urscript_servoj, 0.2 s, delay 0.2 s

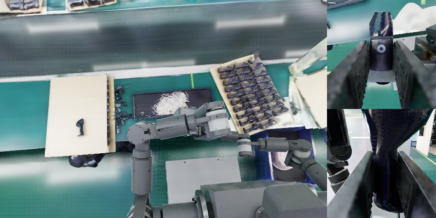R joints 138 -94 -1 78 56 18 -97, 322 186 194, 14 97 19, 2 19 -98, 17. L joints -18 95 -15 -76 -101 116 -74, 350 171 235, 5 16 -99, -16 -97 -17, 19. Camera 168 293 1139, 27 -2 -96, -8 -100 0
servoj([2.4149, -1.6342, -0.0116, 1.3589, 0.9710, 0.3059, -1.6878]) # right
rq_move(205) # right
servoj([-0.3127, 1.6586, -0.2694, -1.3303, -1.7589, 2.0263, -1.3002]) # left
rq_move(200) # left

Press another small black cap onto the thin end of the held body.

rq_move(255) # right
servoj([-0.3027, 1.6318, -0.2683, -1.3285, -1.7287, 1.9972, -1.2755]) # left
rq_move(237) # left
